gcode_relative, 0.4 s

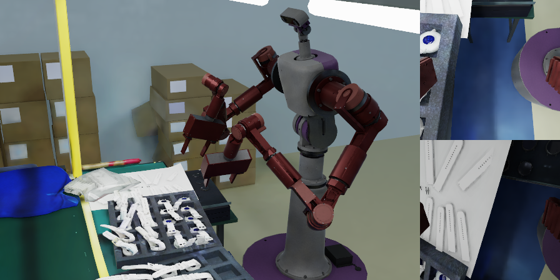R 477 -140 119, 39 -15 -91, -89 -31 -33, 92. L 454 155 114, 4 -56 -82, -100 -7 -1, 92. Base. Camera 923 1693 861, -26 -90 -34, -96 27 0

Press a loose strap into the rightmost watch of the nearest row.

M100 (base) 19.5 2.0 -0.5
